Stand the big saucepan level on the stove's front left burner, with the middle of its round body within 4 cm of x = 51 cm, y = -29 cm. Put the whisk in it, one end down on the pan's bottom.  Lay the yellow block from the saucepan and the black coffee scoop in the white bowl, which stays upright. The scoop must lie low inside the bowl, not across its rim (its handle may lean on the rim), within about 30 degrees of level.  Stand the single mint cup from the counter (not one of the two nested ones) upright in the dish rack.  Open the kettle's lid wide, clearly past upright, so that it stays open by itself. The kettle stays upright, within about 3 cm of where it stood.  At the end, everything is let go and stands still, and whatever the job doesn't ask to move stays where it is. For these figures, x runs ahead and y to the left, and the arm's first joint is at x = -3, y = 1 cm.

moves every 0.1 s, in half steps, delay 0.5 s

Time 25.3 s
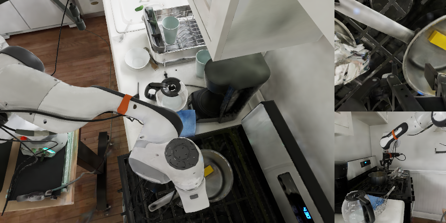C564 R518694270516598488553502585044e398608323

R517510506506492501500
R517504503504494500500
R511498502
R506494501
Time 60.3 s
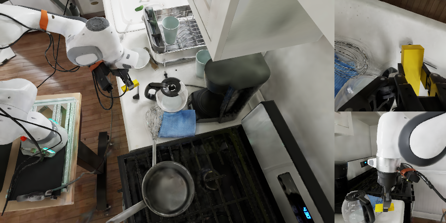C564 R455706388513599499449508586028e341595357

R516528562
R521530565498500496490
R521534576496502495490
R516530562
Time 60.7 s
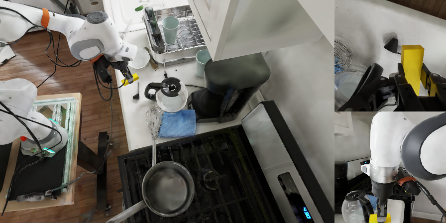C564 R453710400515599497450510586028e346594358

R516530569
R519532571500500496490
R519536583
R514532568
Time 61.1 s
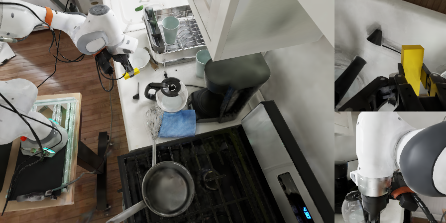C564 R454713410516599495451512586028e354594358

R512536571502500501490
R513538574
R510542579496502502490
R500536564
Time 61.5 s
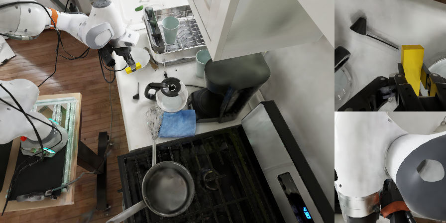C564 R456715421519598493452516586028e366595356

R500540557
R502538546
R503534540493498500490
R499538528494498499490
